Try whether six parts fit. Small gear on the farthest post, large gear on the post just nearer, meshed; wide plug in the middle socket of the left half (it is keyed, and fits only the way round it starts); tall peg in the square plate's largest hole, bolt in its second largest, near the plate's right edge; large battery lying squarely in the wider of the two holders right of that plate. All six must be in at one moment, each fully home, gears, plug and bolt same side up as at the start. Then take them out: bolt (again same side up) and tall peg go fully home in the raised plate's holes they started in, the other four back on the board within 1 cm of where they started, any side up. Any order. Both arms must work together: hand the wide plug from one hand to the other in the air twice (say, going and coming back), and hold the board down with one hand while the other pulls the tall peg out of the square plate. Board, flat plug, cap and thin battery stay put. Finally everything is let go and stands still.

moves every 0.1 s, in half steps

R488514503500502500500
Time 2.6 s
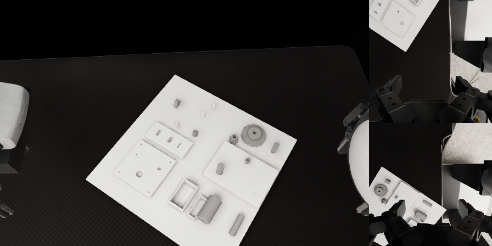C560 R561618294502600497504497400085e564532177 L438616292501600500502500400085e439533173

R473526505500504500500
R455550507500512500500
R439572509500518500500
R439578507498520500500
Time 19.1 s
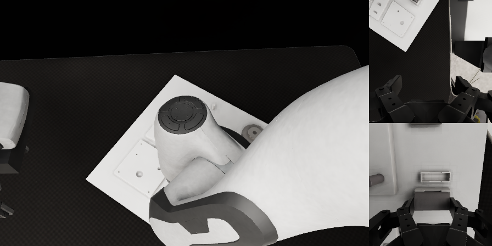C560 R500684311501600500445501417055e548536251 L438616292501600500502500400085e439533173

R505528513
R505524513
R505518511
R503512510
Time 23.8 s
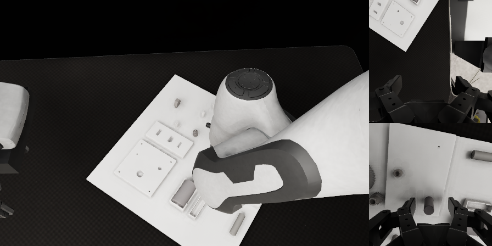C560 R521684324499600500461499408054e557537255 L438616292501600500502500400085e439533173

R497504510
R497504506
R498504502
hold
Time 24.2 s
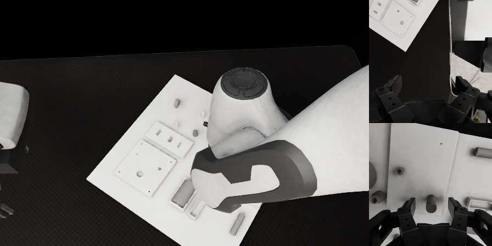C560 R521685325500600500460500408054e556537255 L438616292501600500502500400085e439533173

hold
hold
R502496498
R502496498
R502498498
R502498498
R502498498
R502498498
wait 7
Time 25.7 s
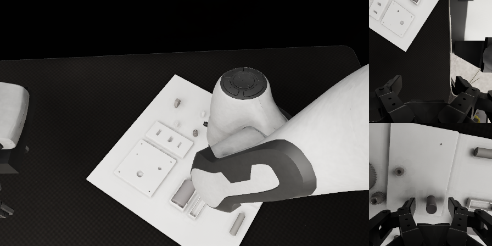C560 R521685325500600500460500409054e556537256 L438616292501600500502500400085e439533173

R500496498500500500460
R500496498500500500460
R500496498500500500460
R500496498500500500464
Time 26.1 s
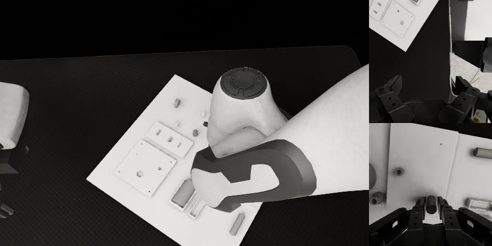C560 R521685325500600500460500409018e556537256 L438616292501600500502500400085e439533173

R500496498500500500479
R500498498500500500485
R500498498500500500485
R500498498500498500485
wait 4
R500492498
R500482498
R500474498
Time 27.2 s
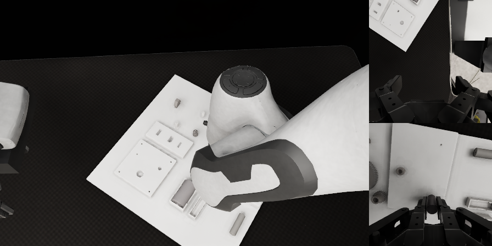C560 R521683325500600500460500408015e556537255 L438616292501600500502500400085e439533173

R500468498
R500466498
R500468496
R494468495
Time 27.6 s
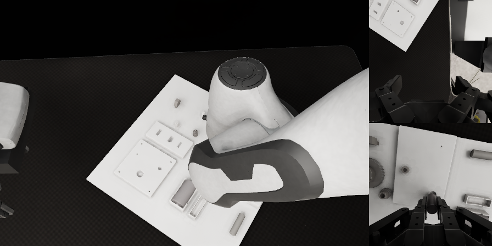C560 R521679326502600501460501408015e556535251 L438616292501600500502500400085e439533173

R489468493
R461468492500496504490
R437468491500492504490
R436476493498492504490
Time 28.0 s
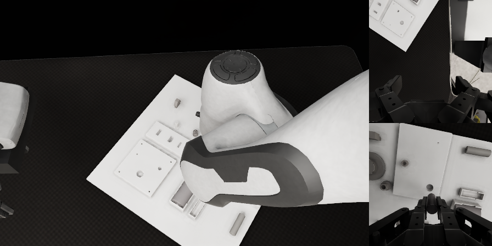C560 R517674325502600501463502407015e556533248 L438616292501600500502500400085e439533173

R422480495498492504490
R411484500498492504490
R399486501498492504490
R417492501498494504490
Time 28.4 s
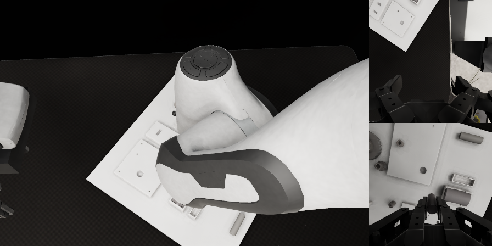C560 R506670324502600502469502405015e553533247 L438616292501600500502500400085e439533173

R411498502498494504490
R407506504496494504490
R397508507496494504490
R413514508496496504490
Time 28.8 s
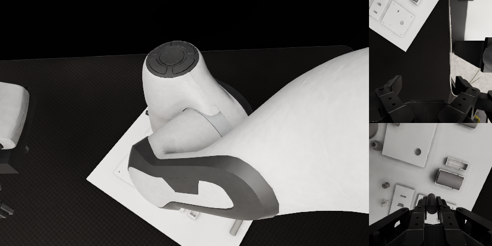C560 R495667323501600502474502404015e550533247 L438616292501600500502500400085e439533173

R412520510496494504490
R418524511496494504490
R420526511496494502490
R424526510496496502490
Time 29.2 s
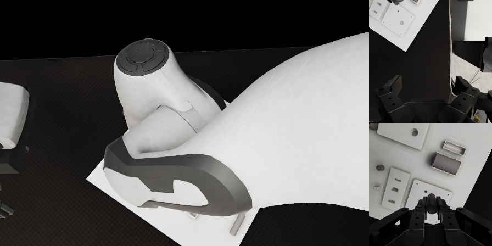C560 R485667323501600502478502402015e548535250 L438616292501600500502500400085e439533173

R433524509
R443526510498498502490
R453528509
R459530509
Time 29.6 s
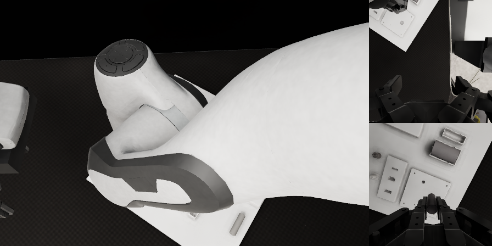C560 R479667323500600502480502402015e546537252 L438616292501600500502500400085e439533173

R463530508
R463530508
R463530508
R463530508
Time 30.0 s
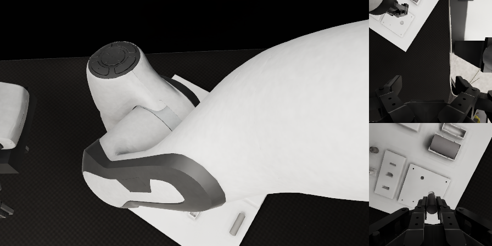C560 R476668323500600502480502402015e545538253 L438616292501600500502500400085e439533173

R469528509
R475526507
R481524508
R483522508
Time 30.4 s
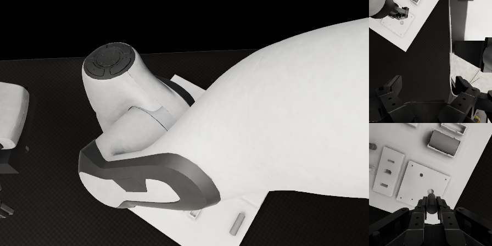C560 R474669323500600501480501402015e544539254 L438616292501600500502500400085e439533173

R485522508
R485522508
R485522508
R489518507
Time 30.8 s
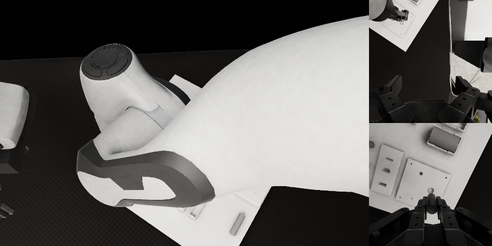C560 R473671324500600501479501402015e543540256 L438616292501600500502500400085e439533173

R493510505
hold
R502496502
R504492500
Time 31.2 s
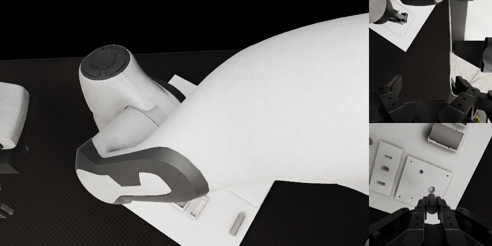C560 R472672325500600500479500402015e542542258 L438616292501600500502500400085e439533173

R504492498
R504494496
R504494496
R504494496
R504494496
R504494496
R504494496
R505496494
R505498494
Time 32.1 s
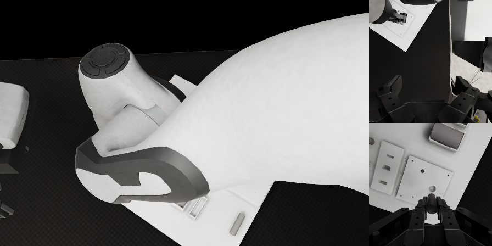C560 R472671325500600501479501402015e542541257 L438616292501600500502500400085e439533173

R505500494
R503502494
R502502496
hold
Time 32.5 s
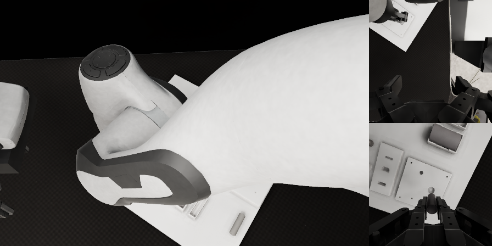C560 R473672324500600501479501402015e542541257 L438616292501600500502500400085e439533173

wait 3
R500510502
R500520502
R500532502
R500544504
R495542506
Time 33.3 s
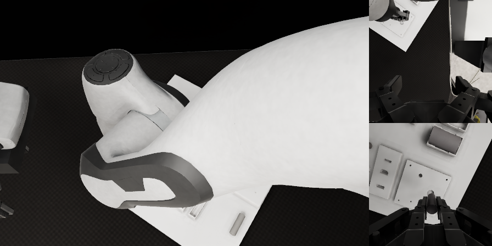C560 R474673323501600501479501402015e542541257 L438616292501600500502500400085e439533173

R491546507
R487546509
R485546508
R485538508
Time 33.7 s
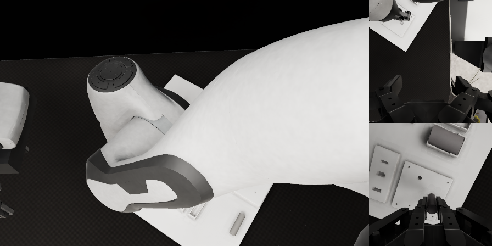C560 R475677323501600500479501402015e542542259 L438616292501600500502500400085e439533173

R485536508
R485536510
R485534510
R485534510
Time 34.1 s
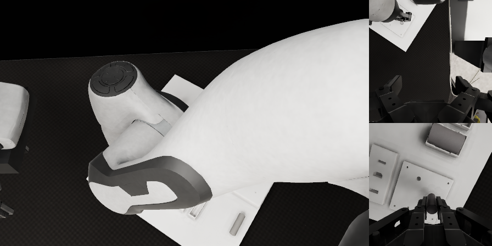C560 R475679323501600500480501402015e541543260 L438616292501600500502500400085e439533173

R485532510
R485530510
R485528510
R485526512
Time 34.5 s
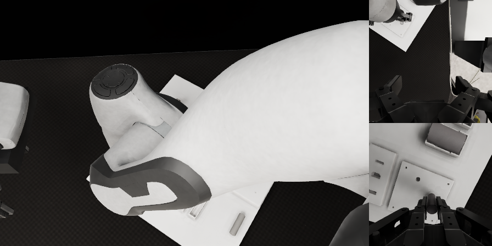C560 R475681323501600500480501402015e541544260 L438616292501600500502500400085e439533173

R485524512
R485522512
R485522512
R485522512
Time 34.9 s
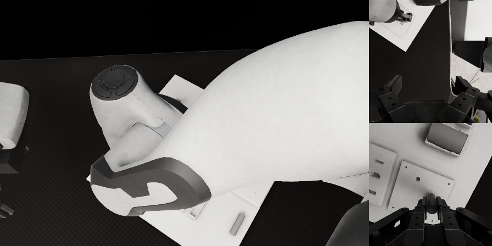C560 R474681323500600501479501402015e540544261 L438616292501600500502500400085e439533173

R485520510
R487516511
R491508509
R498504504
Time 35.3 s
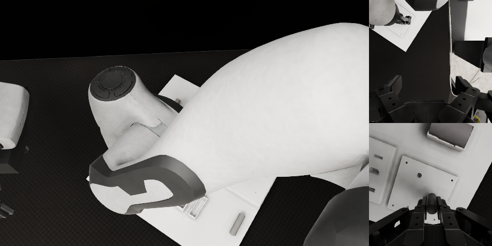C560 R472683324500600501479501402015e539546262 L438616292501600500502500400085e439533173

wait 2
R502494500
R502494500
R502494498
R502494498
R502494498
R502494498
R502494498
R502494498
R502494498
R502494498
R502494498
R502494498
R502494498
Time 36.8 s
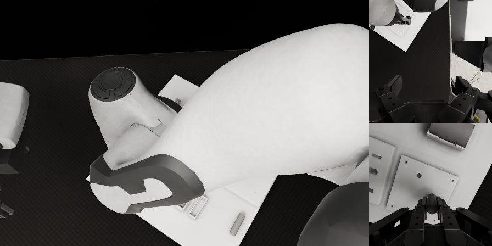C560 R472684324500600500479500402015e539547263 L438616292501600500502500400085e439533173

R502496498
hold
hold
R502506498
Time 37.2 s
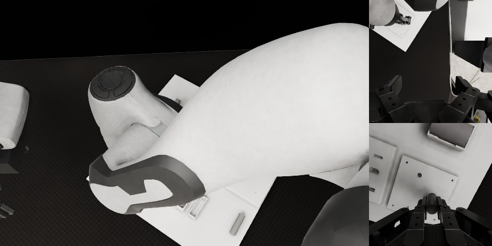C560 R472683325500600501479501402015e539546262 L438616292501600500502500400085e439533173

R502510498
R502514498
R502516498
R502520498
R502522498
R502522498
R500522498
R500522500
R500520500
R500520500
R500520500
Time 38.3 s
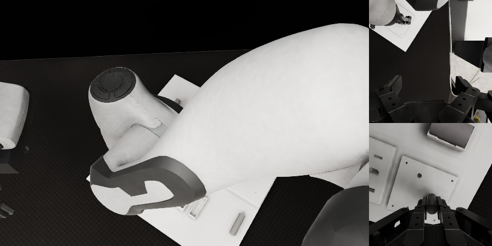C560 R473684324500600501479501402015e539546262 L438616292501600500502500400085e439533173

R500520500
R500518500
R500514500
R500508500
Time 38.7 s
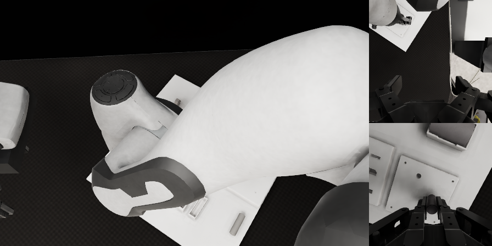C560 R473685324499600501479501402015e539547263 L438616292501600500502500400085e439533173

R500508500
R500508500
R500504500
R500498500
R500498500498498500521
R500498500498498500521
R500498500498498500521
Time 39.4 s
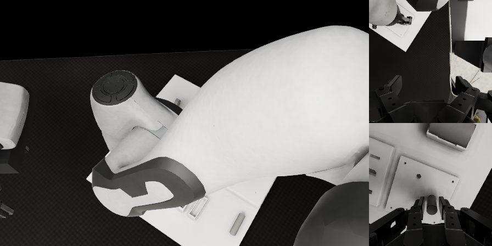C560 R473685324500600501479501402030e539547263 L438616292501600500502500400085e439533173

R500496500498498500511
R498492502
R496490504
R496488504
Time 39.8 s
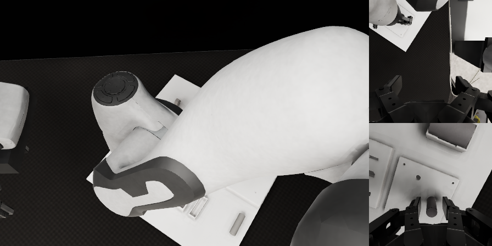C560 R473686324500600501479501402036e539548263 L438616292501600500502500400085e439533173

R496490502
R498492500
R498494498
R500496496
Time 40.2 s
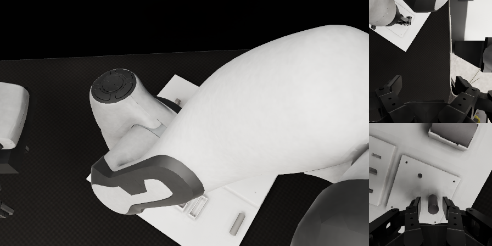C560 R472685325500600501480501402036e539547263 L438616292501600500502500400085e439533173

R500484496
R502472498
R502460498
R504450498
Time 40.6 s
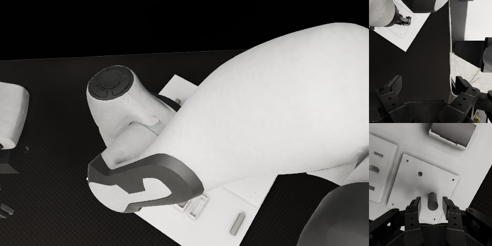C560 R472683325500600501481501402036e539547263 L438616292501600500502500400085e439533173

R504446496
R507446495
R507448493
R507450493
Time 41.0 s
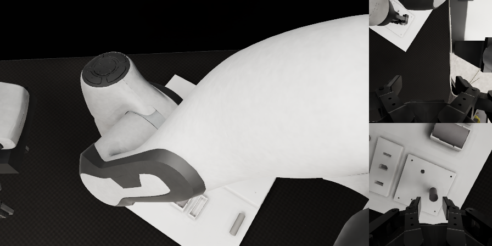C560 R472676325500600501481501402036e541543259 L438616292501600500502500400085e439533173

R527460495
R547466495
R575482498498498500500
R595492496500496500500
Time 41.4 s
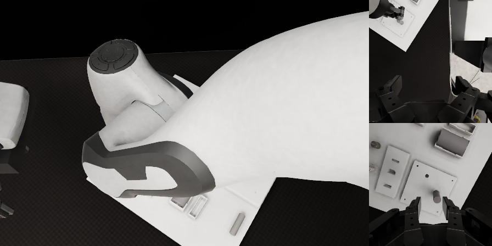C560 R477671327501600500482501402036e543541257 L438616292501600500502500400085e439533173

R597500493500496500500
R599504493500496502506
R597504493502494504506
R595506496502494504506
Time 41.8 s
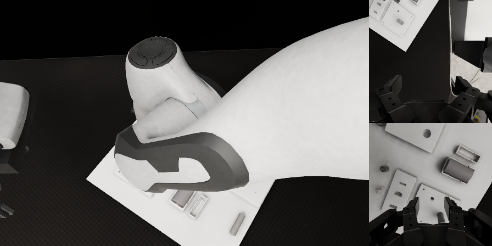C560 R491673328502600499486499401042e548538255 L438616292501600500502500400085e439533173

R599508497504496504506
R599508499504496504506
R599510499504496504506
R599510499504496502500
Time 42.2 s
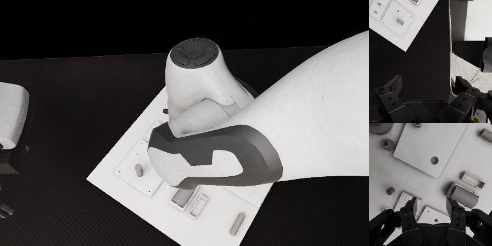C560 R505675329501600498490498401048e553537255 L438616292501600500502500400085e439533173

R601512499506496503500
R597512499506496503500
R597514499506494503500
R599514499504494502500
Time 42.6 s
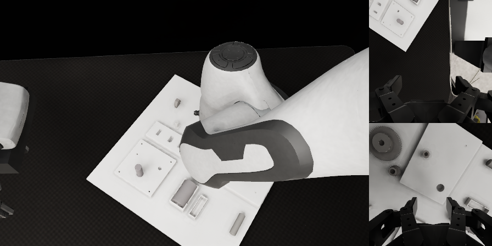C560 R519678331501600498494498400048e557537255 L438616292501600500502500400085e439533173

R593514500504496502500
R566508499
R557510498506498503500
R547510497506498503500
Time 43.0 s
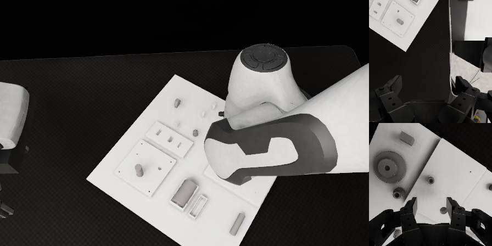C560 R530680332501600498497498400048e560537255 L438616292501600500502500400085e439533173

R543512497
R543514497
R538512498
R528512497
